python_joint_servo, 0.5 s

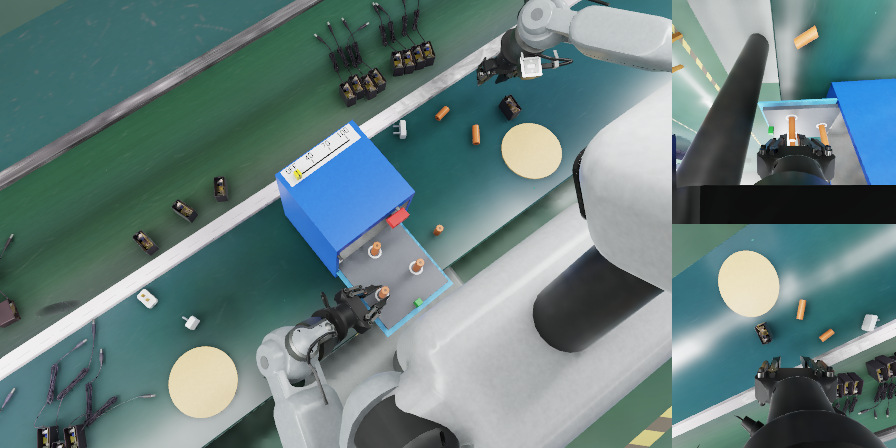R joints -4 13 -55 90 -42 34 -49, 439 -475 83, 17 -7 -98, 46 89 2, 45. L joints 95 -63 -30 -123 -162 -4 -77, 174 51 127, 0 -77 -64, 100 0 0, 25. Camera 89 247 1242, 22 -18 -96, -58 -81 1
right.servo_j([-0.073, 0.221, -0.951, 1.574, -0.741, 0.588, -0.855])
right.gripper.move(0.045)
left.servo_j([1.657, -1.106, -0.531, -2.146, -2.834, -0.063, -1.340])
left.gripper.move(0.025)

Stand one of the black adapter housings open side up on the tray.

right.servo_j([-0.105, 0.097, -0.983, 1.627, -1.015, 0.736, -0.582])
left.servo_j([1.687, -1.083, -0.653, -2.220, -2.907, -0.091, -1.424])
left.gripper.move(0.026)
